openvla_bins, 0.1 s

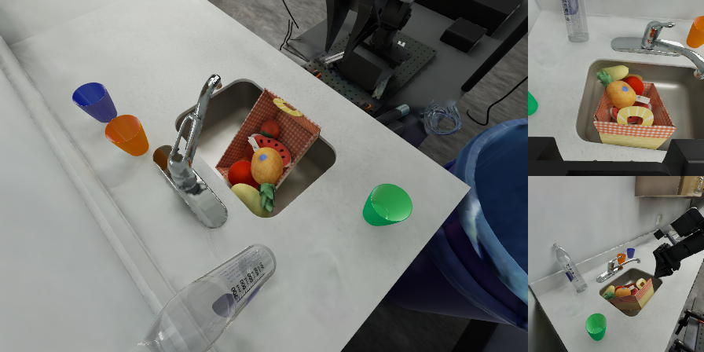R 142 -241 468, -46 79 41, -74 -59 32, 36. Camera 515, 0 -45 -89

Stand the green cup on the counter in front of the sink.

130 134 129 129 129 126 124
